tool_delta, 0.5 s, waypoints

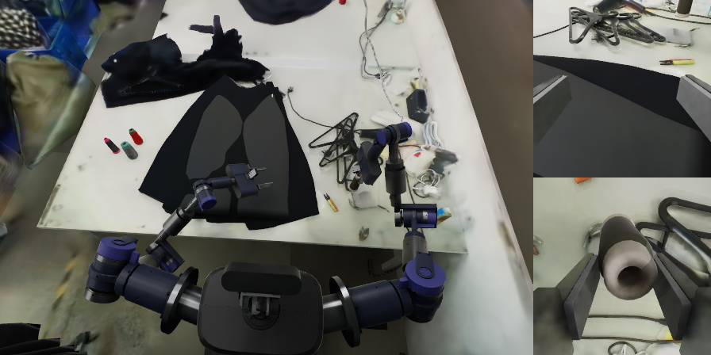R 424 1138 603, 2 100 -1, -9 1 100, 34. L 8 1134 604, 82 44 37, 41 -1 -91, 74. Camera 1327, 1 88 47, 100 -1 0

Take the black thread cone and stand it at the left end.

R648524491500500489466 L514542580493501504499
